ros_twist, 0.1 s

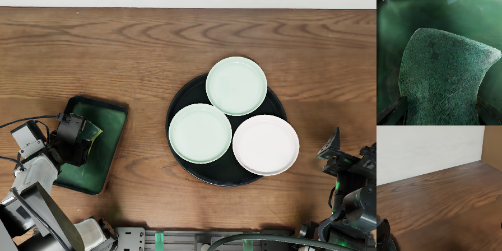R 226 -338 224, 93 -34 -16, -35 -93 -5, 96. L 269 354 40, 55 -13 -83, -29 -96 -4, 53. Camera 25 31 899, 32 1 -95, 2 -100 -1

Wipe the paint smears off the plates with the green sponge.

right_twist: {linear: {x: 0.000, y: 0.000, z: 0.000}, angular: {x: 0.00, y: 0.00, z: 0.00}}
right_gripper: {position: 0.096}
left_twist: {linear: {x: 0.000, y: 0.001, z: 0.010}, angular: {x: 0.04, y: 0.00, z: 0.00}}
left_gripper: {position: 0.037}
